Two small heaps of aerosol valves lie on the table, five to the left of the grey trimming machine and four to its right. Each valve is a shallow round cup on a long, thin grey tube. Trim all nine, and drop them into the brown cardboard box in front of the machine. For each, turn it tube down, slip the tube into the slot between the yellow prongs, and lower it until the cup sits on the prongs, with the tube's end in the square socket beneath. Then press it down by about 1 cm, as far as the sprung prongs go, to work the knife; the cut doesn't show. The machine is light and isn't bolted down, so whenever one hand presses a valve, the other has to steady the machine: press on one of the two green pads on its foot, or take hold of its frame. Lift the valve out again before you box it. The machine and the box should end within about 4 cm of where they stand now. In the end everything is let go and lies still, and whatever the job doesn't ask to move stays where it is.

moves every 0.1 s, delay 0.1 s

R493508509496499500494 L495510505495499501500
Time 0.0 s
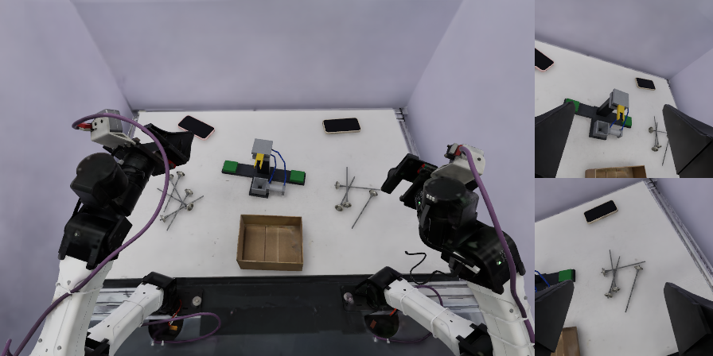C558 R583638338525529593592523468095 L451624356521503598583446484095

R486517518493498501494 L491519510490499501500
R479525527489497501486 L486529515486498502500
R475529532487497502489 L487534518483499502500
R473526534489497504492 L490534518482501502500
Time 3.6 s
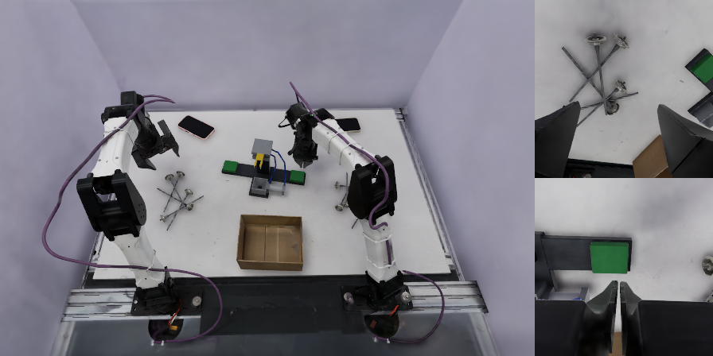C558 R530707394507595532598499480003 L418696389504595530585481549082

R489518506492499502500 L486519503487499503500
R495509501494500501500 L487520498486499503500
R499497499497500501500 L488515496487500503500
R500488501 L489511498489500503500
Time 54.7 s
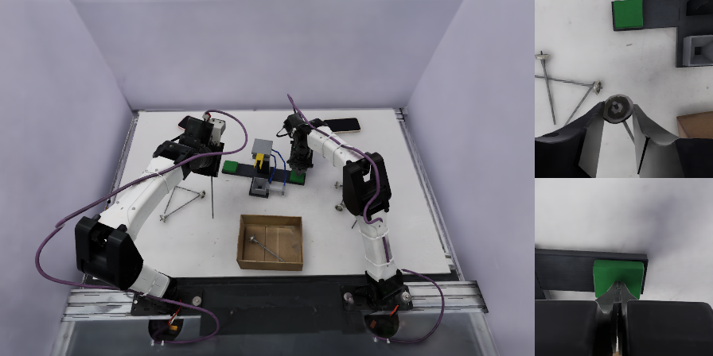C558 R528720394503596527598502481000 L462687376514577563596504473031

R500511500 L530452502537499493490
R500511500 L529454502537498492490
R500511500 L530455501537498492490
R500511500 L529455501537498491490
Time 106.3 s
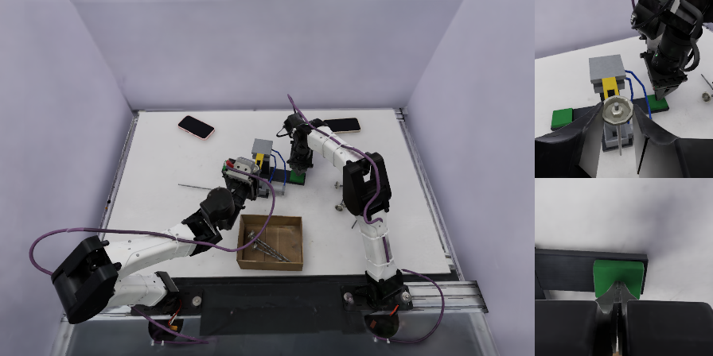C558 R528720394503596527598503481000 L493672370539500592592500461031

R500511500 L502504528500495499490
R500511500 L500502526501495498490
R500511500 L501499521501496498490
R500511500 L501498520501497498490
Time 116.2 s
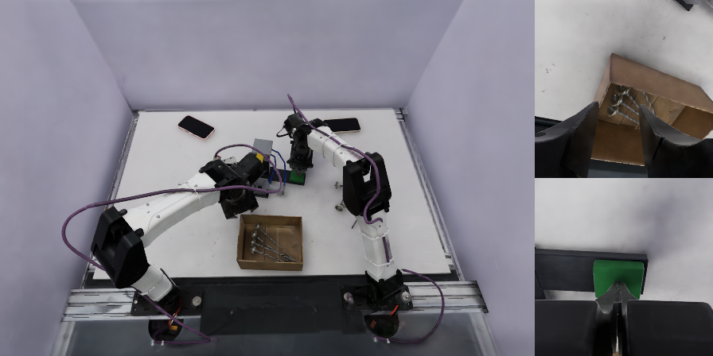C558 R528720394503596528598503481000 L482700345500594534594488533045

R500511500 L485498510495535504500
R500511500 L485502510495536504500
R500511500 L486502512495536503500
R500511500 L487504513495536503500
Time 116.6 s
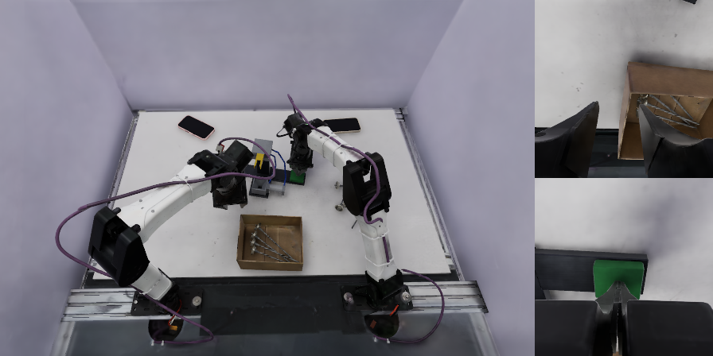C558 R528720394503596528598503481000 L475698350505595531600493506045

R500511500 L488507513494535503500
R500511500 L489510513494535504500
R500511500 L488511513494535504500
R500511500 L488511512494535504505
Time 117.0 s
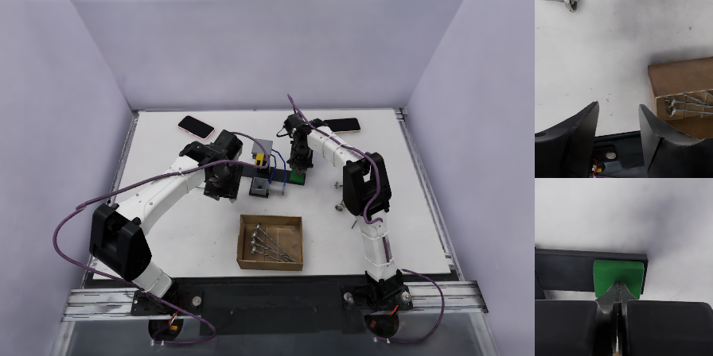C558 R528720394503596528598503481000 L469698356508596528598498478045

R500511500 L487511513493535503505
R500511500 L487511513493535503500
R500511500 L487512513493535502500
R500511500 L488513511493535502500
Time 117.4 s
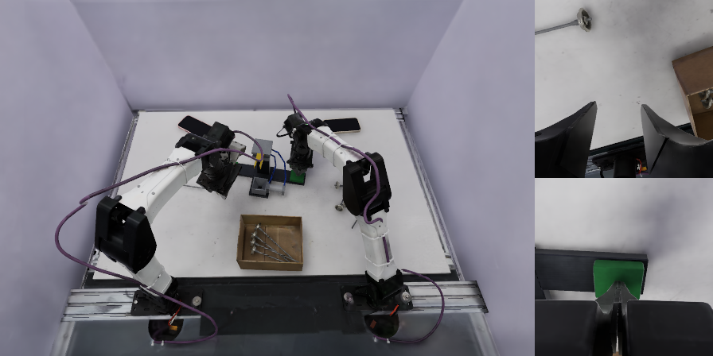C558 R528720394503596528598503481000 L463699362510597523588502452049

R500511500 L489514511493535502500
R500511500 L490514511493535502500
R500511500 L490515512493535502500
R500511500 L489516512493534502500
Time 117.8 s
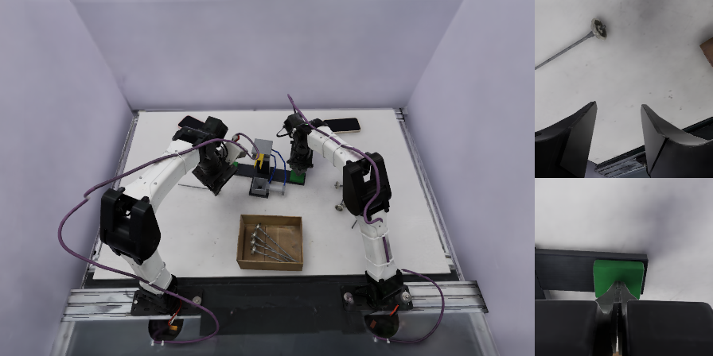C558 R528720394503596528598503481000 L456700368511598516568505427049

R500511500 L489517512493534501500
R500511500 L490518511493534501500
R500511500 L491519511492534501500
R500511500 L492519511492534501500
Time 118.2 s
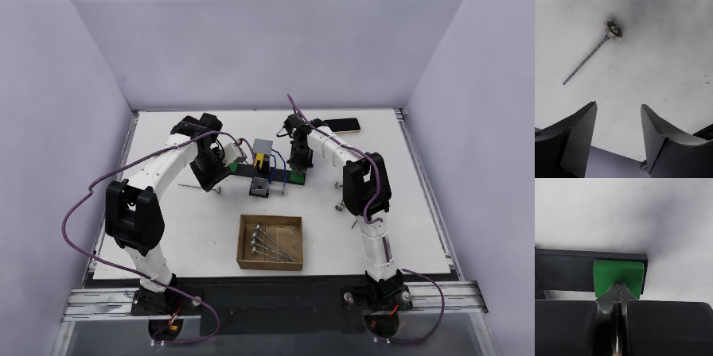C558 R528720394503596528598503481000 L452702373509599511548506412049

R500511500 L493520511492533501500
R500511500 L494522510492533500500
R500511500 L494524509492533500500
R500511500 L498520505493525499500
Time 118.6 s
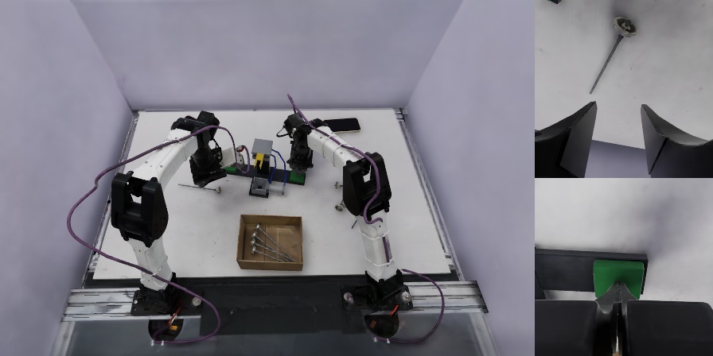C558 R528720394503596528598503481000 L448706379507600506517505402049

R500511500 L501521504493523499500
R500511500 L503520503493521499500
R500511500 L503521503493520499500
R500511500 L503520500493516499500
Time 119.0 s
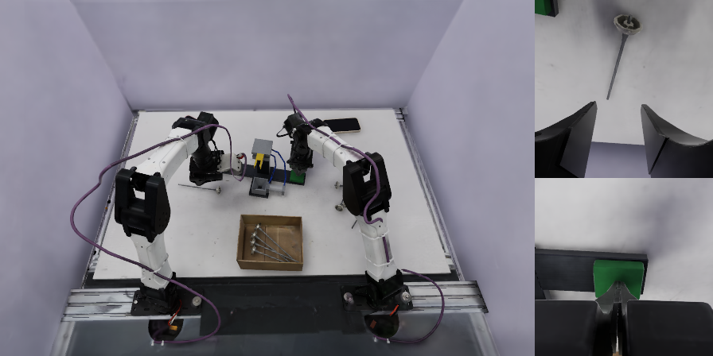C558 R528720394503596528598503481000 L447709382506600503498503400049

R500511500 L503519498493514499500
R500511500 L504518498494513499500
R500511500 L505519498494513499500
R500511500 L505521498494513500500
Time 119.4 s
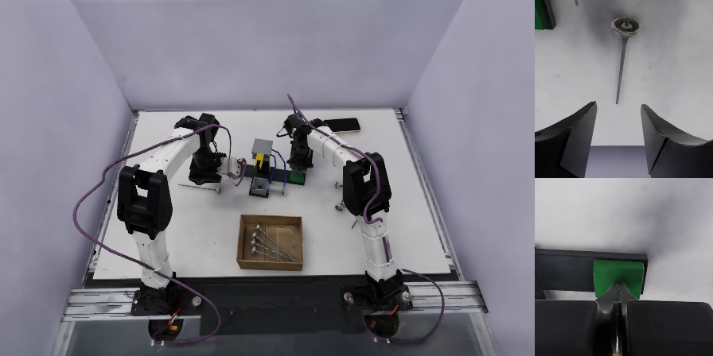C558 R528720394503596528598503481000 L447711383505600501487502401049

R500511500 L506522498494513500500
R500511500 L506520497494510499500
R500511500 L506518496494507499500
R500511500 L505516496495505498500
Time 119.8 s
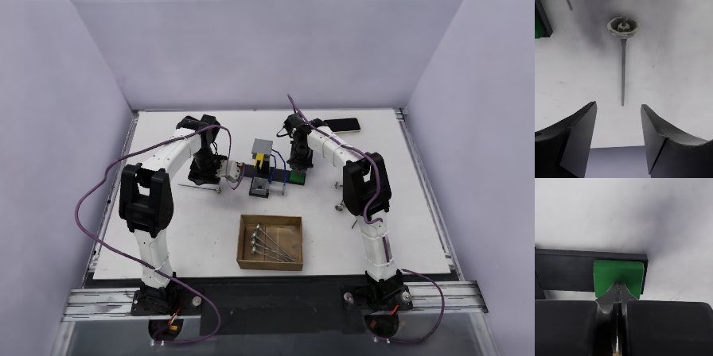C558 R528720394503596528598503481000 L447712384503600500480501402049

R500511500 L506515495495504498500
R500511500 L506515495495503498500
R500511500 L506515495495503498500
R500511500 L505514495495502498500
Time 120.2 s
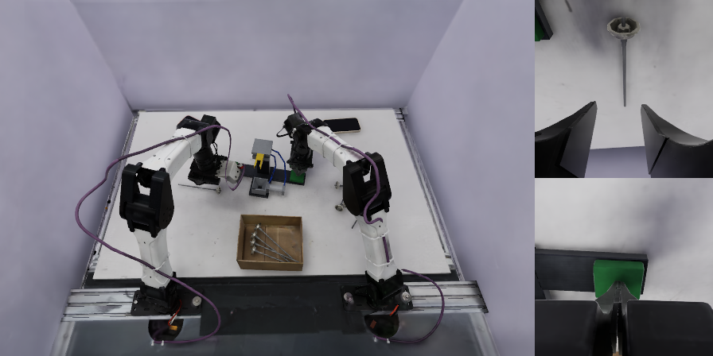C558 R528720394503596528598503481000 L447713384503600499477500403049

R500511500 L505511495496501498500
R500511500 L505506495497501498500
R500511500 L504503496
R500511500 L503501497
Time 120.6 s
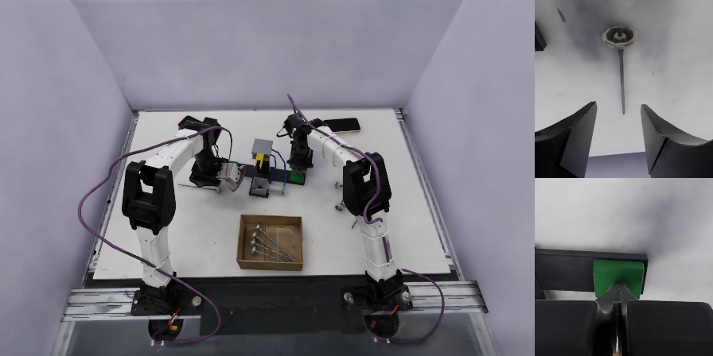C558 R528720394503596528598503481000 L448716384504600496476497403049

R500511500 L501501497
R500511500 L500500498
R500511500
R500511500
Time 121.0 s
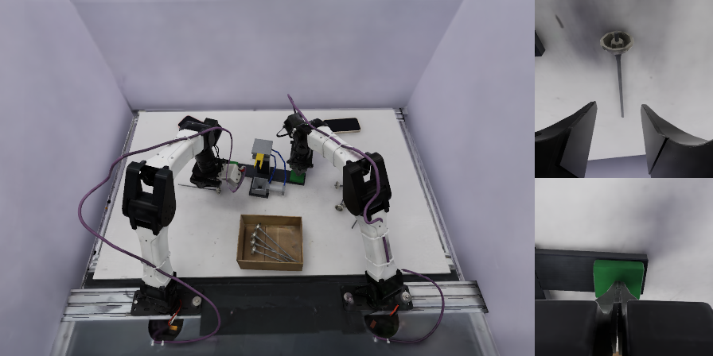C558 R528720394503596528598503481000 L448717383505600495476496403049

R500511500
R500511500 L505504499
R500511500 L510510497500499499500
R500511500 L516518496
R500511500 L518522496500497498500
R500511500 L518521498501496498500
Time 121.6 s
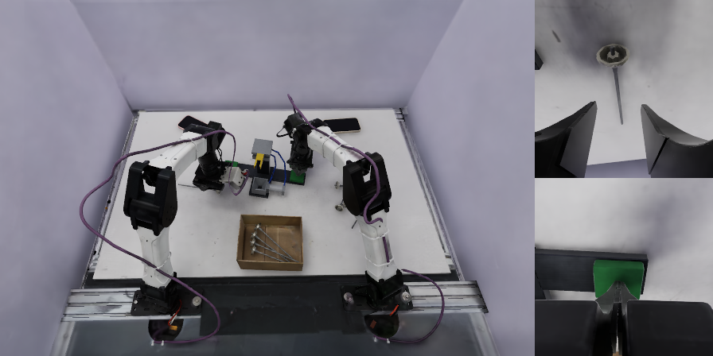C558 R528720394503596528598503481000 L452720381505600494474495404049

R500511500 L512515501501495498500
R500511500 L510512502502496499500
R500511500 L509510503502496499500
R500511500 L509511501501497499500
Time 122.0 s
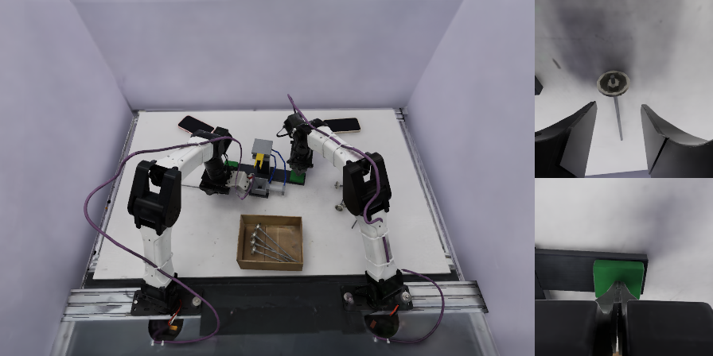C558 R528720394503596528598503481000 L455724381506600494475496403049

R500511500 L508511501501497500500
R500511500 L507510501500497500500
R500511500 L506510500500497500500
R500511500 L506509500500497500500
